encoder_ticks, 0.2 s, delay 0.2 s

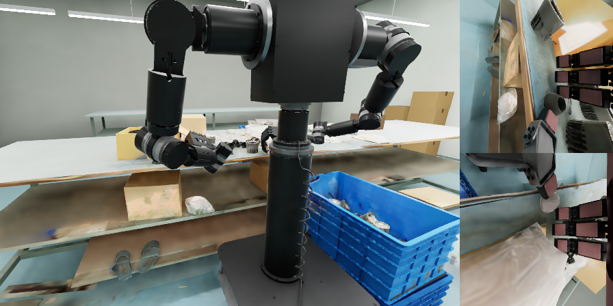R joints 130 -66 -146 -53 -13 -53 35, 451 -163 15, -29 81 -51, 93 36 5, 42, tips -24 92 161, -27 134 162, -37 156 139, -33 175 112. L joints 76 82 142 68 107 -55 75, 469 290 15, 64 -61 -47, -72 -68 -11, 48, tips -22 -99 156, -27 -148 163, -35 -168 137, -34 -186 110. Camera -733 517 389, 91 -32 -28, -33 -94 0
3525,1292,392,1445,1902,1440,2446,42,-24,92,161,-27,134,162,-37,156,139,-33,175,112,2911,2981,3658,2820,3266,1423,2900,48,-22,-99,156,-27,-148,163,-35,-168,137,-34,-186,110

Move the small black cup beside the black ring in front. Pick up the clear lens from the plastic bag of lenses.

3526,1287,392,1458,1902,1432,2444,26,-22,93,160,-24,131,159,-40,137,123,-34,160,100,2911,2981,3658,2820,3266,1423,2900,37,-22,-99,157,-27,-147,162,-39,-154,128,-38,-172,101
